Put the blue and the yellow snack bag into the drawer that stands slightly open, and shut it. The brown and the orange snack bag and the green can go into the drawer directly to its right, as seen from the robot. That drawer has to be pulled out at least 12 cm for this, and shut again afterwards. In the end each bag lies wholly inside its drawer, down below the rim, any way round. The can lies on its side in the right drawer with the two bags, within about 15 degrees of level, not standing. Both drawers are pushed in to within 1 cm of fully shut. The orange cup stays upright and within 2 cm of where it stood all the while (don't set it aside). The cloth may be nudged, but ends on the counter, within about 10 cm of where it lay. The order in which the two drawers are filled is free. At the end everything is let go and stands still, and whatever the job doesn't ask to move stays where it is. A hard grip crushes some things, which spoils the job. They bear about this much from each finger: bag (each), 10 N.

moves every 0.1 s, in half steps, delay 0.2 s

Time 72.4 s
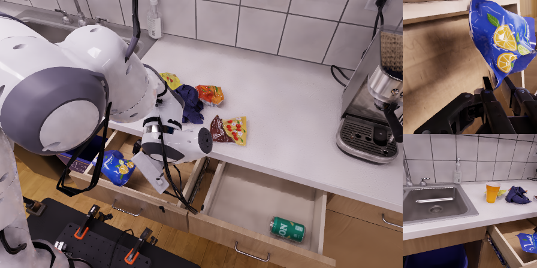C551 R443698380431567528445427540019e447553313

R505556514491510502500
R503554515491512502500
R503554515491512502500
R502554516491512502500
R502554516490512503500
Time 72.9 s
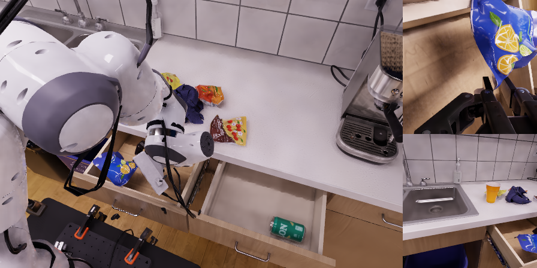C551 R443701380430566528451427548019e450556314

R502548516493508500500
R502542516496506498500
R503536515
R503532515
R503532515
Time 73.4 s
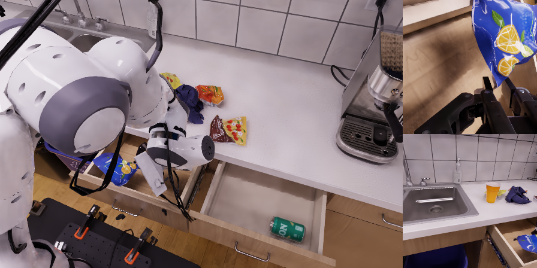C551 R443704381430565528455428553019e452558316

R503530515
R502528513
R503520510
R505510506
R505502504
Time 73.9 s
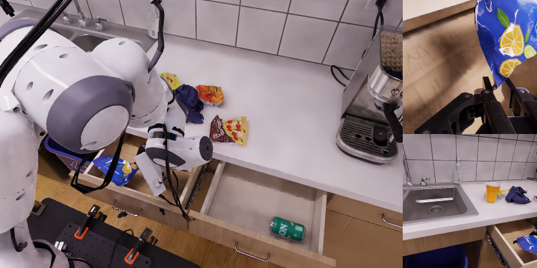C551 R442708382431567528454430555019e453559318

R506496501
R504494502
R501492502
R498492501
R497492500
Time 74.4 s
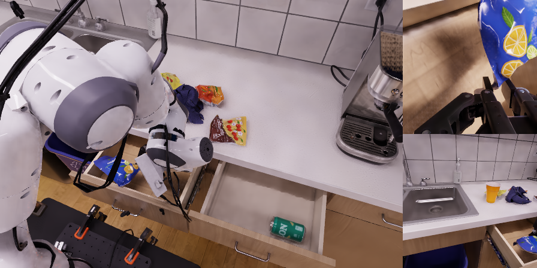C551 R443709382432567529454430554019e453560319

R497494500
R497494500
R497494500
R497494500
R497502500499500498500
R498510501498500494500
R498520501496500491500
R500528503495500486500
R496534501495500486500
R494540499494500485500
R493542498493500488500
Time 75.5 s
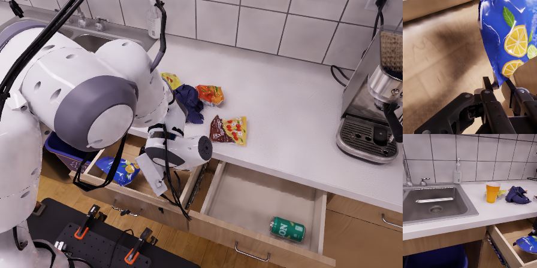C551 R444710383435570529451432554019e453560320

R493542498493500488500
R494540499495500489500
R497536502494500492500
R496532505496500495500
R500528510
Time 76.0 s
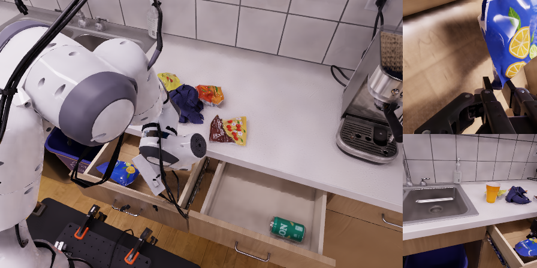C551 R444715384440575527447437556019e452561322

R501524512
R503524515
R504526519
R505524516
R502524513
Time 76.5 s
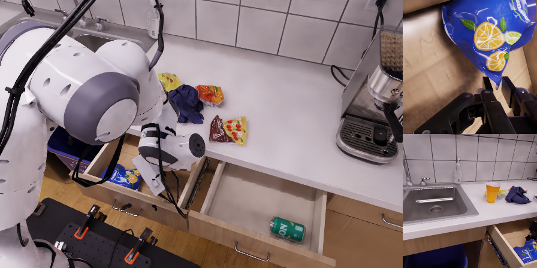C551 R445716385440575527447437556019e453562323

R503522510
R500520507
R500518507
R500518507
R499516506
